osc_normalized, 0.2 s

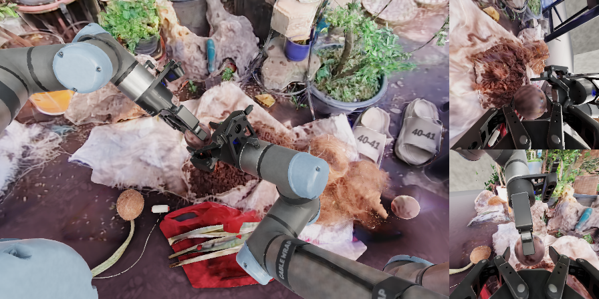R 486 44 217, 57 67 -47, 76 -65 0, 88. L 490 49 213, -37 -65 -66, -49 -47 74, 68. Camera 169 4 761, 45 -4 -89, -5 -100 2

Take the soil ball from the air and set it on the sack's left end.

[-0.005, -0.007, 0.005, 0.006, -0.004, 0.002, -1.00, 0.000, 0.000, 0.000, 0.000, 0.000, 0.000, 0.37]
